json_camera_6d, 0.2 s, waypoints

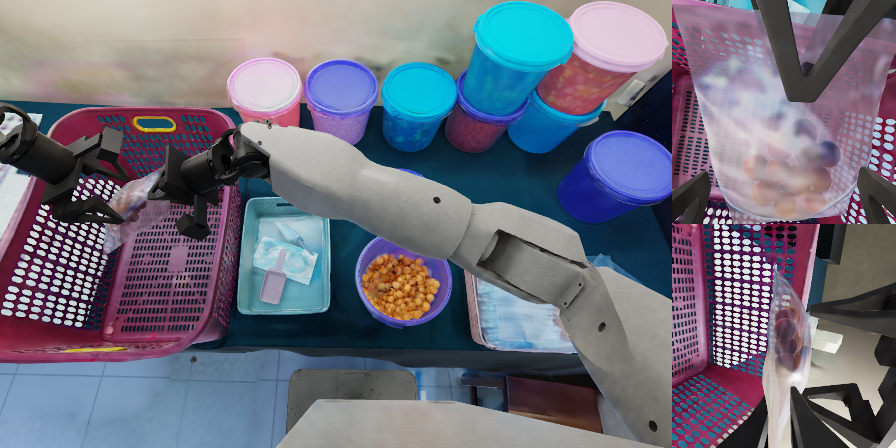R -307 -50 568, -89 29 35, -43 -29 -85, 10. L -371 -46 568, 38 41 83, 20 84 -51, 90. Base. Head 0 66. Camera 896, 0 -41 -91
{"right": {"position": [-0.307, -0.050, 0.568], "rotation": [0.149, 0.912, -0.382, -0.432, -0.288, -0.855], "gripper": 0.010}, "left": {"position": [-0.371, -0.046, 0.568], "rotation": [0.906, -0.353, -0.235, 0.196, 0.840, -0.507], "gripper": 0.090}, "base": [0.000, 0.000, 0.000], "head": [0.000, 1.155]}

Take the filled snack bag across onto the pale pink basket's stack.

{"right": {"position": [-0.303, -0.048, 0.568], "rotation": [0.159, 0.912, -0.379, -0.432, -0.281, -0.857], "gripper": 0.000}, "left": {"position": [-0.375, -0.053, 0.556], "rotation": [0.905, -0.352, -0.239, 0.193, 0.840, -0.507], "gripper": 0.090}, "base": [0.000, 0.000, 0.000], "head": [0.000, 1.158]}
